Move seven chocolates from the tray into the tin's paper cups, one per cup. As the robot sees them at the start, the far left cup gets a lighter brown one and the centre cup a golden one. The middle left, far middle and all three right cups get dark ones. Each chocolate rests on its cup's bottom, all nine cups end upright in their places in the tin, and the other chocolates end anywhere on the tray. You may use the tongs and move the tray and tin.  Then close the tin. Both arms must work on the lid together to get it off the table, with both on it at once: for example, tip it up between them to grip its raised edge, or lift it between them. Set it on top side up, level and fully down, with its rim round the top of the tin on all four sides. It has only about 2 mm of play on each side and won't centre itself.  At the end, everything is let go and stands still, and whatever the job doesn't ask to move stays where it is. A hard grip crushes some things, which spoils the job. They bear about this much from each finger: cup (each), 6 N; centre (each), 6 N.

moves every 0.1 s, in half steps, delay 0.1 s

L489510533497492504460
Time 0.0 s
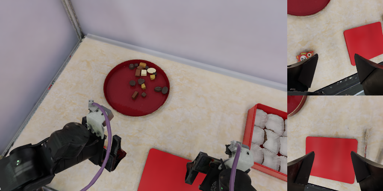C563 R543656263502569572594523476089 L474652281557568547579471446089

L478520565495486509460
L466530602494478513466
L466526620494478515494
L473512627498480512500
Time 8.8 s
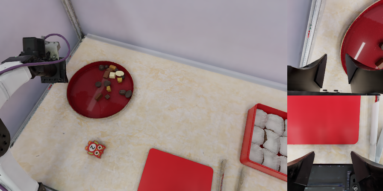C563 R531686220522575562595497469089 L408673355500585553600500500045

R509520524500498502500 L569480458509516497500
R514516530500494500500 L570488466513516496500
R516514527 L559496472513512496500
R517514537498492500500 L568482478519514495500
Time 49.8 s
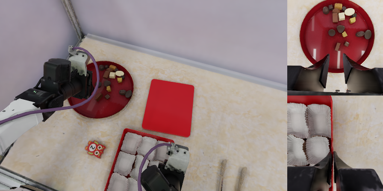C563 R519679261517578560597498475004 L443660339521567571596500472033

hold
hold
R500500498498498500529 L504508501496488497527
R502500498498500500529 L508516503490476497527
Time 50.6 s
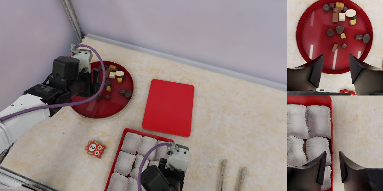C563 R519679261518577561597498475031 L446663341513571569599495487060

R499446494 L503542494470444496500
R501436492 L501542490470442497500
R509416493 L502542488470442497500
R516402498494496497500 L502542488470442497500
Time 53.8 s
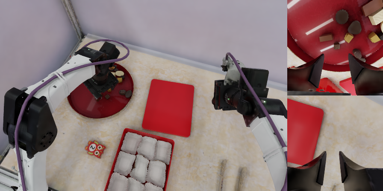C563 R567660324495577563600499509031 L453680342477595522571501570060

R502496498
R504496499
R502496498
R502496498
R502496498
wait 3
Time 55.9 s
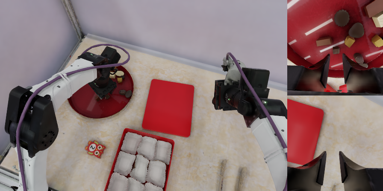C563 R567659323495577564600499509031 L454686342477595523571500570031

L495532503
L494526501
L494522501
L494520501
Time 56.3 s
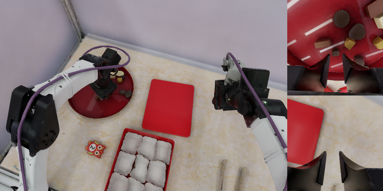C563 R567659323495577564600499509031 L454688342477595523571500570031

L494518501
L494518501
L494516501
L494514499
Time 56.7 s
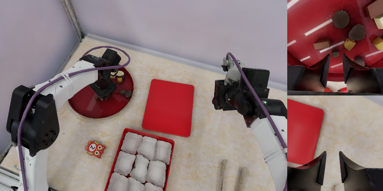C563 R567659323495577564600499509031 L453690342477595523571500570031

L498506500
hold
hold
hold
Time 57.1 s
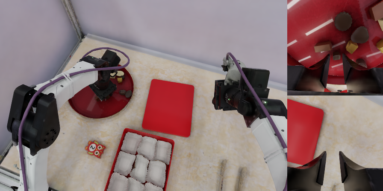C563 R567659323495577564600499509031 L453691342477595522571501570031

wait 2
L502498500500502500469
L502498500500500500469
L502498500500500500480
L502498500500500500483
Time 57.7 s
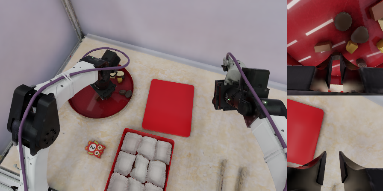C563 R567659323495577564600499509031 L453691342477595522571501570017

L502498500500500500483
L502498500500500500483
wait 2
L500470502500502500490
L500444502
L505416491502510502490
L508400473500516502490
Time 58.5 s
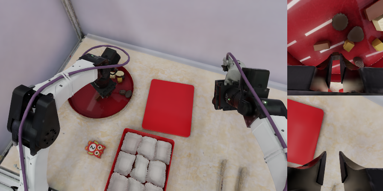C563 R567659323495577564600499509031 L454686344478595524572500570017

L514396433499528506490
L529380405503538507490
L540380383509548505490
L540396369509550507490
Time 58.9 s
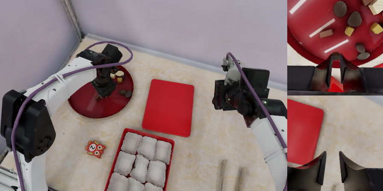C563 R567659323495577564600499509031 L458674334479594526581502558017

L535428364507550509490
L530454367504548511490
L530470367504546513490
L532472367506546511490
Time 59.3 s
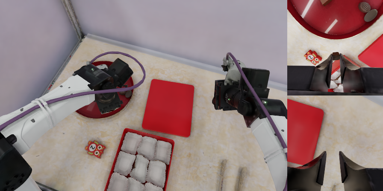C563 R567659323495577564600499509031 L465666312483593532594505535017

L534468370509546509490
L530468369509544507490
L528468371509542507490
L524472370507542509490
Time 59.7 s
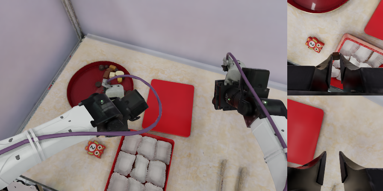C563 R567659323495577564600499509032 L474662291490592538599508509017

L521474378507538509490
L515478385507532509490
L501484425507518507490
L487488464505504505490
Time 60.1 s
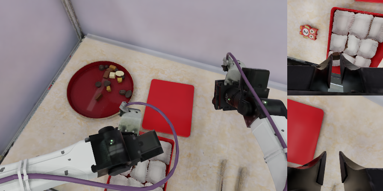C563 R567659323495577564600499508032 L481660272496591541598511485017

L479488495506494501490
L479488507506492501490
L481490505504494499490
L483490506504494499490
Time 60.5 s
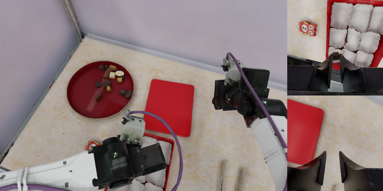C563 R567659323495577564600499508032 L480660271494591542598513485017

L485490504504494499490
L488494502
L494500499
L496504499
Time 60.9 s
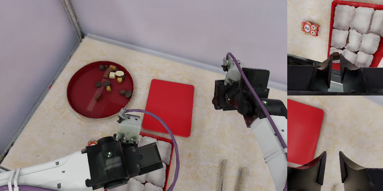C563 R567659323495577564600499508032 L478658271494590543599512488017

hold
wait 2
L504526503498498500490
L507550505498496498490
L509574507
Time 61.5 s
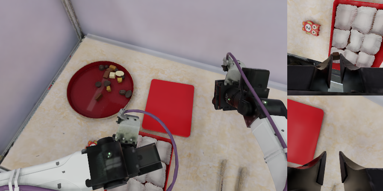C563 R567659323495577564600499508032 L476661271491590543598515488017

L521584511499496494490
L529584510501502492490
L531584509501506492490
L527578506501506494490
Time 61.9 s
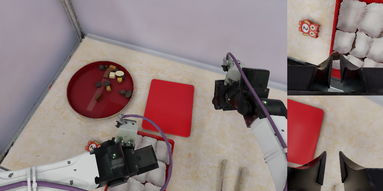C563 R567659323495577564600499508032 L475673272490590542598516490017

L523568506501506494490
L525546508501506494490
L521542507501506494490
L519540507501506494490
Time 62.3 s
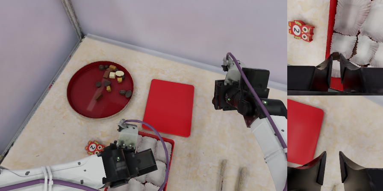C563 R567659323495577564600499508032 L476680272492590543598514490017

L514542504
L512534504
L514530504
L514528504
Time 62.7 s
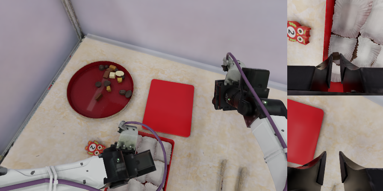C563 R567659323495577564600499508032 L476684272493590543599513489017

L510532503
L510532503
L510532503
L510528501
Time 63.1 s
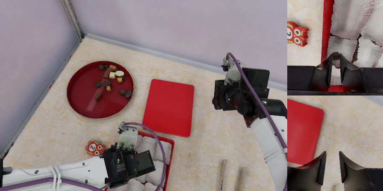C563 R567659323495577564600499508032 L475687272493590544599513489017

L510522501
L510518501
L510514501
L510514501
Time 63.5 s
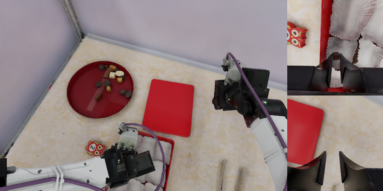C563 R567659323495577564600499508032 L476688272494590544599512489017

L508514501
L506514501
L506512501
L506506501
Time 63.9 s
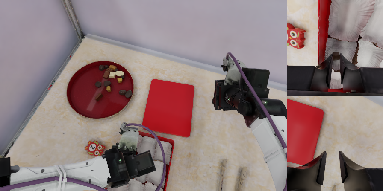C563 R567659323495577564600499508032 L476689272494590544598513488017

L504502499
hold
hold
hold
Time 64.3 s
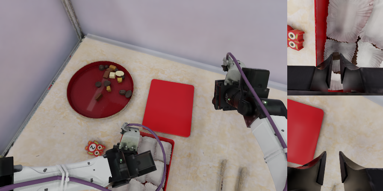C563 R567659323495577564600499508032 L477690273494590544598513487017

L500500498498498500514
L500500498498500500509
L500500498498500500508
hold
hold
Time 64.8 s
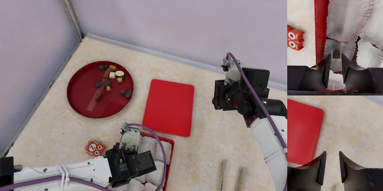C563 R567659323495577564600499508032 L477690273494590544598513487026

hold
hold
L500474498
L500448498
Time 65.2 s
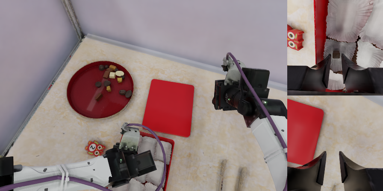C563 R567659323495577564600499508032 L477690272494590543598512487026

L502418500
L504394501
L494376515501502496500
L480370527498506498500
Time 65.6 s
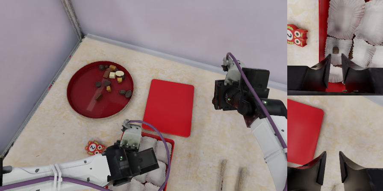C563 R567659323495577564600499508032 L479679273495590543599511487026

L456402564496514499500
L439434594494522501500
L429466611492530501500
L436478618492538499500
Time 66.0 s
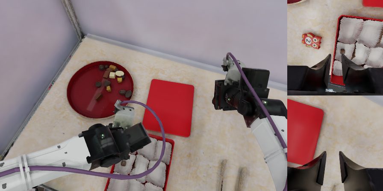C563 R567659323495577564600499508032 L469668287495592540598512486026

L453482620493544493500
L463480624496548489500
L472478631498548488500
L475482638498548488500
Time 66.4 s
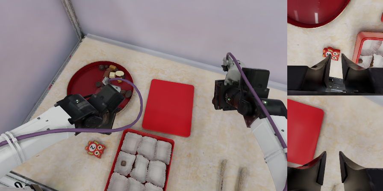C563 R567659323495577564600499508032 L457667305500594534596509473026

L473492638498548488500
L471496635498548488500
L472518629500546488500
L475534624500544488500
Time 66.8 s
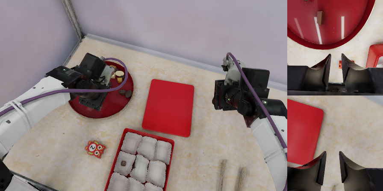C563 R567659323495577564600499508032 L449669326508595529591505459026

L480558602500540488500
L488568591502534488500
L503542563506526489500
L515510545510520489500
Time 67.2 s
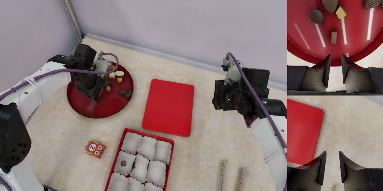C563 R567659323495577564600499508032 L443680337512597522586501449026

L525484534514514490500
L526474530514510490500
L524476526514506490500
L521478521511506492500
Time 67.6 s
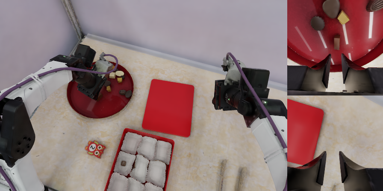C563 R567659323495577564600499508032 L443683339515596522583500444026

L517480519509504493500
L512482514507502495500
L509486509505500497500
L504494501
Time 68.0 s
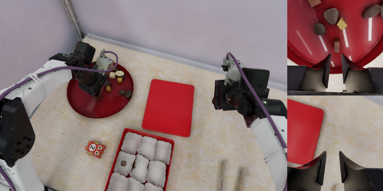C563 R567659323495577564600499508032 L445681342518595526582500443026

L500496498
L501496496
L500496498
L501498496
L501498496
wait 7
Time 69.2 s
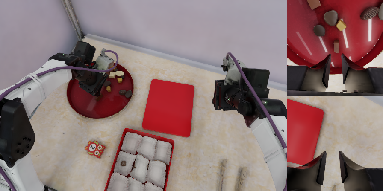C563 R567659323495577564600499508032 L445680342519595526582500443026

hold
L498504498
L498504498
L500520498
L502534500
L504534501
L505536507
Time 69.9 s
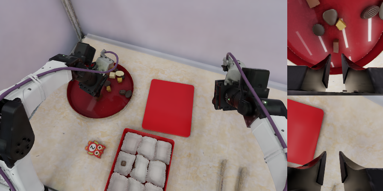C563 R567659323495577564600499508032 L445682341518595525582499443026

L503538509
L501542506
L499542504
L499544504
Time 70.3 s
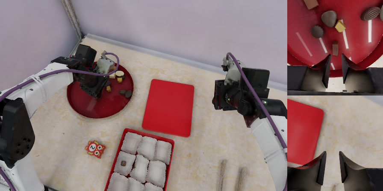C563 R567659323495577564600499508032 L446684342519594527582500443026

L499546504
L500550502
L500552502
L498546502
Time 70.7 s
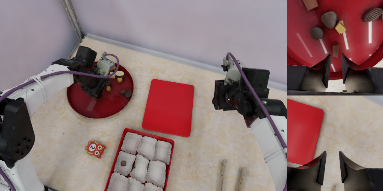C563 R567659323495577564600499508032 L446685342519594528582500443026

L498544500493500503500
L498540500493500503500
L498538498493500503500
L498538498493500503500
